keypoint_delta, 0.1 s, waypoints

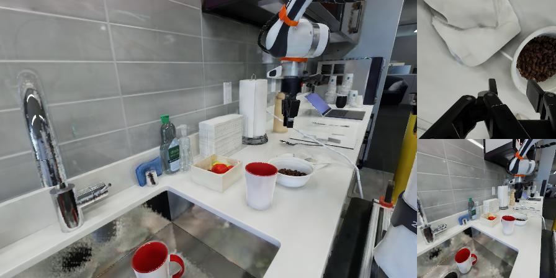R 291 198 733, -4 99 -12, -8 -13 -99, 40. Camera 372, -1 32 95, 100 4 0

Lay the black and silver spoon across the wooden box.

R523506539507499510507502501
